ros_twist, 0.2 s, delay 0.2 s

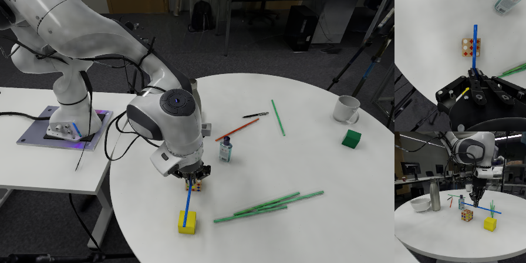R 499 -314 113, 3 15 -99, 100 -3 3, 7. Camera 554 -742 736, -6 72 -69, 100 8 0

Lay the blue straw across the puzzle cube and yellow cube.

twist: {linear: {x: -0.002, y: 0.000, z: 0.001}, angular: {x: 0.01, y: 0.01, z: 0.00}}
gripper: {position: 0.000}
